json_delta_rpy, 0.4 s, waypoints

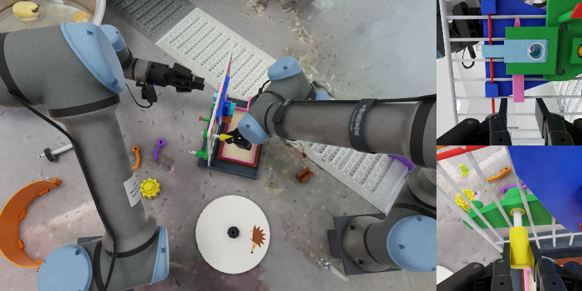R 354 -6 178, 4 73 -69, 92 -30 -26, 21. L 532 79 228, -30 -95 -1, 1 1 -100, 31. Camera 43 84 973, 34 -6 -94, -8 -100 3

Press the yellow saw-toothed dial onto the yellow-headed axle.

{"right": {"position": {"x": 3.3, "y": 9.1, "z": 0.0}, "rotation": {"roll": 0.0, "pitch": 0.1, "yaw": 0.0}, "grip": 0.00}, "left": {"position": {"x": -0.1, "y": -0.2, "z": 0.1}, "rotation": {"roll": 0.1, "pitch": 0.0, "yaw": 0.0}}}
